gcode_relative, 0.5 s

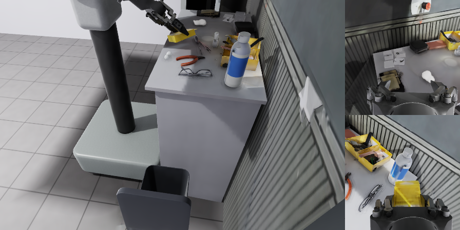R 409 -328 217, 75 15 -65, 47 -80 36, 57. L 298 449 215, 77 -30 -57, -37 -93 -1, 89. Camera 479 -927 477, -11 70 -71, 99 16 0

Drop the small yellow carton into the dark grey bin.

T1 G91 G1 X58.8 Y-84.0 Z-157.4 A3.4 B8.2 C-9.5 S50.8
